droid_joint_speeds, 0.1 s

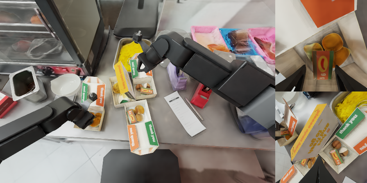R joints -46 20 59 -90 -65 -8 72, 555 19 192, 8 52 -85, 73 -61 -31, 0. L joints 11 -51 -51 106 43 10 -69, 389 263 35, 7 -4 -100, -58 -82 -1, 54. Torso joints 20. Base. Camera 220 27 595, 49 0 -87, 0 -100 0

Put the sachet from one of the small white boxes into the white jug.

[0.00, 0.00, 0.00, 0.00, 0.00, 0.00, 0.00, 1.00, -0.01, 0.08, -0.02, -0.08, -0.03, 0.01, 0.06, 0.45, 0.000, 0.000, 0.000, 0.00]
